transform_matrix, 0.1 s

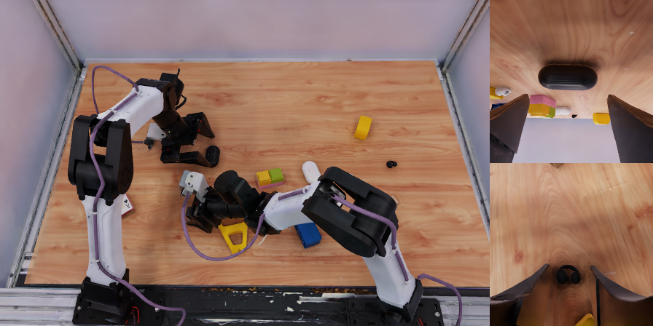R 230 161 21, 17 88 -44, 98 -20 -1, 43. L 404 135 44, -4 -32 -95, 100 -7 -2, 86. Camera -160 -5 943, 50 3 -86, 2 -100 -3
right matrix: 0.092 0.980 0.175 0.230 0.434 -0.197 0.879 0.161 0.896 -0.005 -0.444 0.021; gripper: 0.043
left matrix: 0.055 0.998 -0.042 0.404 0.944 -0.066 -0.324 0.135 -0.326 -0.022 -0.945 0.044; gripper: 0.086

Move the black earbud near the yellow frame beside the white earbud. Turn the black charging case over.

right matrix: 0.101 0.979 0.175 0.228 0.440 -0.202 0.875 0.157 0.892 -0.012 -0.451 0.017
left matrix: 0.081 0.996 -0.046 0.402 0.939 -0.092 -0.331 0.131 -0.333 -0.016 -0.943 0.026; gripper: 0.085
